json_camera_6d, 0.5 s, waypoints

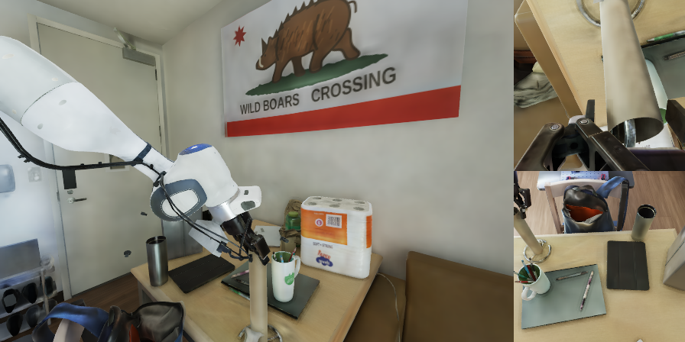R 1 237 576, 39 84 39, -60 -9 80, 70. Camera 568, -2 -99 -11
{"arm": {"position": [0.001, 0.237, 0.576], "rotation": [-0.697, 0.543, -0.468, -0.600, -0.085, 0.795], "gripper": 0.070}}

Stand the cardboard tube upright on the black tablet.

{"arm": {"position": [0.004, 0.239, 0.578], "rotation": [-0.693, 0.549, -0.467, -0.601, -0.082, 0.795], "gripper": 0.070}}
